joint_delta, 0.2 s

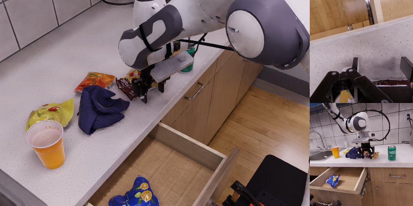R joints -8 24 -10 -115 5 137 -12, 571 -187 206, -3 -1 -100, 19 98 -1, 68. Camera 93 427 949, 43 -56 -71, -79 -61 0

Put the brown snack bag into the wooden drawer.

R504540503545516504543499
